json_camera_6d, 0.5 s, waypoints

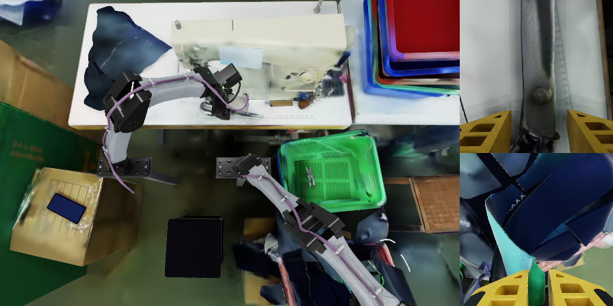R 377 431 676, 17 35 92, -26 92 -30, 9. L -3 -169 910, 31 24 92, -19 96 -19, 37. Camera 873, -2 -20 -98
{"right": {"position": [0.377, 0.431, 0.676], "rotation": [0.950, 0.187, -0.249, -0.259, 0.919, -0.297], "gripper": 0.009}, "left": {"position": [-0.003, -0.169, 0.910], "rotation": [0.930, 0.117, -0.348, -0.192, 0.962, -0.191], "gripper": 0.037}}

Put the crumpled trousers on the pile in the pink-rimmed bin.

{"right": {"position": [0.388, 0.452, 0.660], "rotation": [0.931, 0.165, -0.326, -0.287, 0.882, -0.374], "gripper": 0.037}, "left": {"position": [-0.012, -0.173, 0.874], "rotation": [0.942, 0.072, -0.327, -0.146, 0.967, -0.207], "gripper": 0.037}}
